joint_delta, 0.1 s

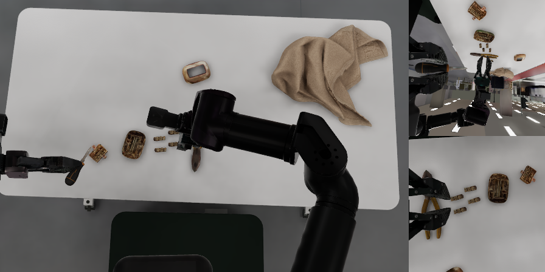R joints -84 -22 102 -93 -67 60 11, 424 3 38, 5 25 -97, 98 -18 0, 20. L joints -83 79 -107 -84 110 64 -55, 319 262 187, 4 -96 -28, 9 -27 96, 18. Camera 180 -61 1291, 20 0 -98, 2 -100 0

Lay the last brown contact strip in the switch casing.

R540485433514401547375501 L492510505485511500534482
